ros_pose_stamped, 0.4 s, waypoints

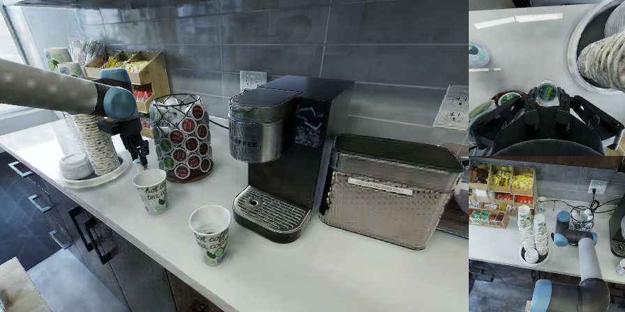R 540 152 70, 2 0 -100, 2 100 0, 44. Camera 169 -544 457, 71 52 -48, 58 -81 -3
pose: {position: {x: 0.5398, y: 0.1517, z: 0.0701}, orientation: {x: 0.009, y: 1.000, z: -0.002, w: 0.009}}
gripper: {position: 0.0439}

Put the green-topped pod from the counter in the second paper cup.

pose: {position: {x: 0.4974, y: 0.0426, z: 0.1655}, orientation: {x: 0.059, y: 0.995, z: -0.051, w: 0.057}}
gripper: {position: 0.0200}
